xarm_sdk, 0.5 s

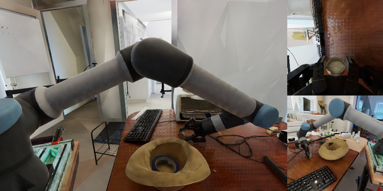R 621 219 43, -72 50 -48, 36 -32 -88, 41. Camera 269 -379 455, 23 93 -28, 97 -25 -5
arm.set_servo_cartesian([620.8, 219.3, 42.7, -118.6, 2.7, 53.7])
arm.set_gripper_position(406)

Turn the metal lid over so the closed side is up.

arm.set_servo_cartesian([621.1, 219.1, 44.9, -142.6, 52.7, 8.9])
arm.set_gripper_position(4)
